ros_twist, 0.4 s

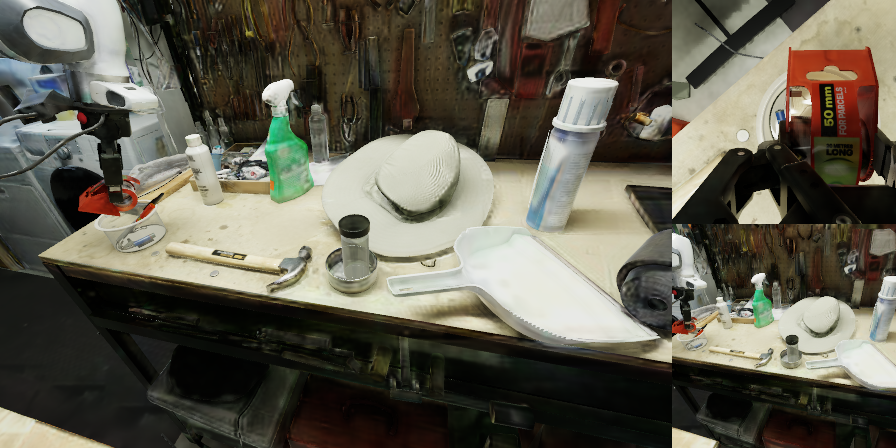R 460 4 117, -23 18 -96, 65 76 -1, 56. Camera 67 -585 379, 78 27 -56, 28 -96 -7

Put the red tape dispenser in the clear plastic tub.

twist: {linear: {x: -0.001, y: 0.002, z: -0.028}, angular: {x: 0.00, y: 0.00, z: 0.00}}
gripper: {position: 0.016}
